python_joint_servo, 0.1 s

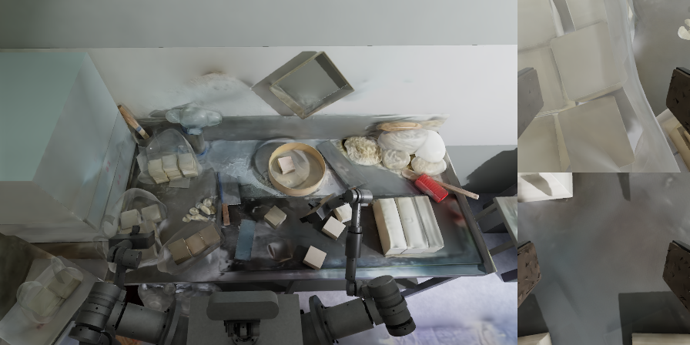R joints 119 -101 -62 -97 29 114 -36, 460 -282 110, 14 40 -91, 70 -69 -19, 78. L joints 94 111 -87 -136 6 95 -13, 365 454 148, 54 2 -84, 2 -100 -1, 78. Camera -99 -24 1400, 52 -2 -85, -2 -100 1
right.servo_j([2.073, -1.763, -1.088, -1.698, 0.511, 1.987, -0.631])
right.gripper.move(0.078)
left.servo_j([1.639, 1.940, -1.518, -2.366, 0.110, 1.654, -0.220])
left.gripper.move(0.078)

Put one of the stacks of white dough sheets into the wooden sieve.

right.servo_j([1.921, -1.790, -1.073, -1.883, 0.596, 2.095, -0.730])
